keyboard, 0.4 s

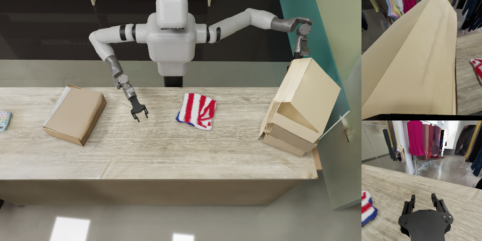R -216 1432 757, 46 13 -88, -89 0 -46, 45. L 606 1266 905, -15 54 -83, -98 0 18, 45. Camera 1573, 0 89 46, 100 0 0

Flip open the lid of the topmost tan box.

L> f1 x1
